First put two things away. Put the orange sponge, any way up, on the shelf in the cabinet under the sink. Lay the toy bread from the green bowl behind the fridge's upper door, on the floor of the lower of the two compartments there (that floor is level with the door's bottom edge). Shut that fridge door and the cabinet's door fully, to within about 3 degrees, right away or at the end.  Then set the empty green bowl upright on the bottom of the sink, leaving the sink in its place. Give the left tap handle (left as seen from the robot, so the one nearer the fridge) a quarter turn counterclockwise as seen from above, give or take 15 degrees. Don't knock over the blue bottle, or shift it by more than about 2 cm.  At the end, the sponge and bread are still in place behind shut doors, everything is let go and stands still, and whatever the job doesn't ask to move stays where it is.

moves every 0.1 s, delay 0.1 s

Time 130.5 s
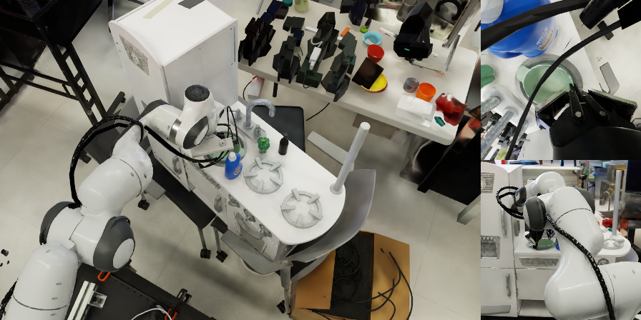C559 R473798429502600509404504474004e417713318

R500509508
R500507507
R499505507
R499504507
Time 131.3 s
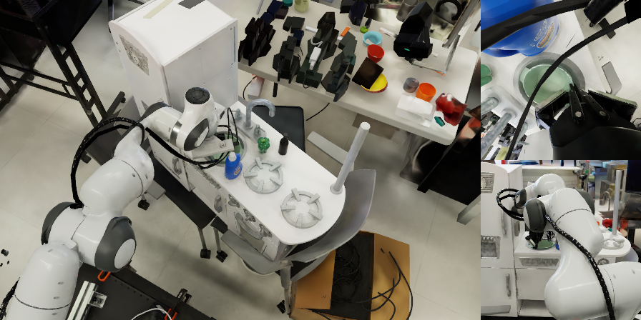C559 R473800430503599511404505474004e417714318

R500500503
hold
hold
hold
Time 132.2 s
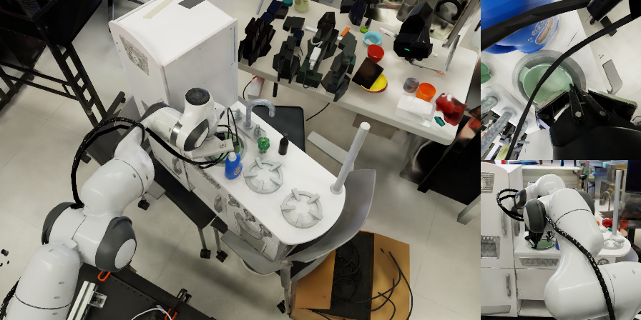C559 R473800431502599512403505475004e417714318

R502501499499499500511
R498502499
R496502499
R496501498
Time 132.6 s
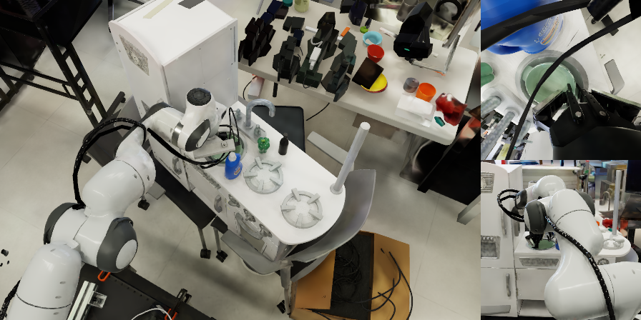C559 R474800431503599513403506475015e417715318

R497500497
R497500497
R497500497
R497500498
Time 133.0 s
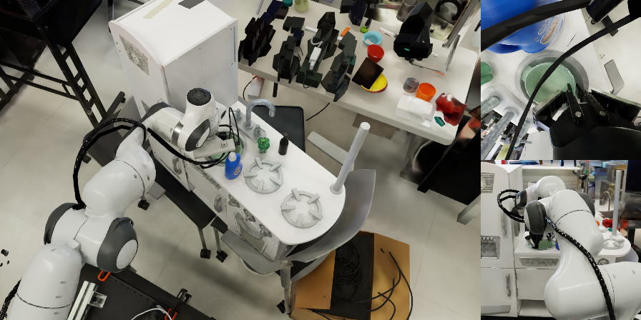C559 R474800431503599512404506474015e417715318

R497500498
R497500498
R497500498
R497500498
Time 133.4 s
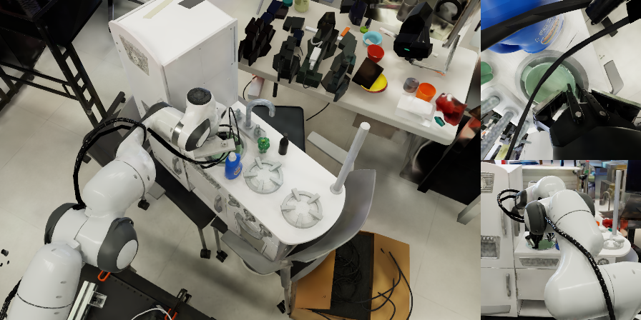C559 R474800431502599512404505474015e417716318

R497500499
R497500499
R498500499
R498500499
R498501499
R497486498
R497471496
R499456498505499500500
R501445502512498499500
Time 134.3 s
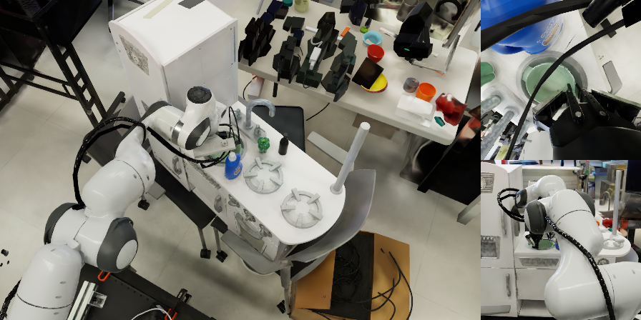C559 R474798431502599511404505473015e417714318

R506447504519497498491
R512453503524496497491
R515463502525495495489
R515470500525494493500
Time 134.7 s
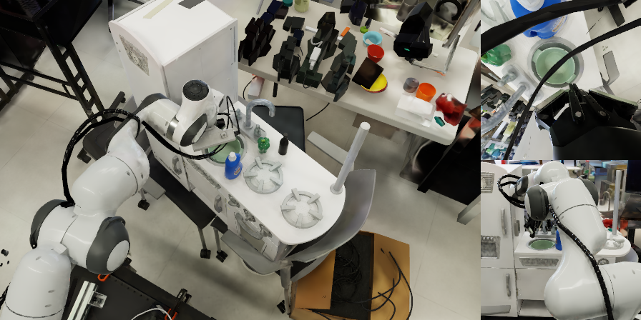C559 R474781437502595531406512470006e416702313

R514477502522492489495
R513481504520490486500
R512486506517489482500
R512490508516488480500
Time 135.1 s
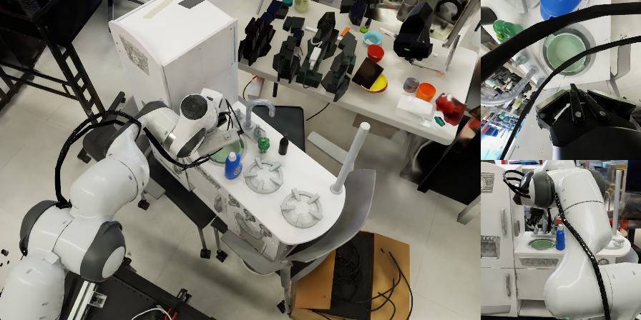C559 R476776441507587549412528463001e417695309

R513493509514488479500
R514495510512488478500
R516495511512488477500
R518497513511488476500
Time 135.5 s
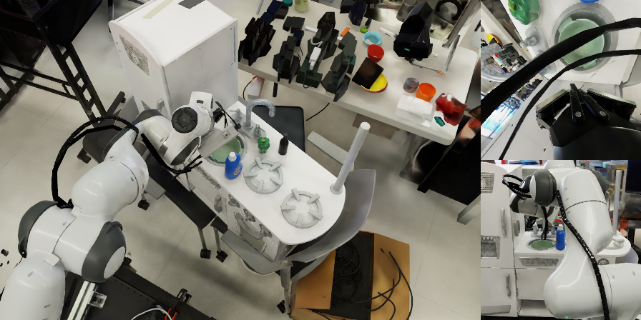C559 R476776445513579559423546456001e417695309

R519498514511487476500
R519499515512487476500
R518497510510492482500
R519496510509493483500
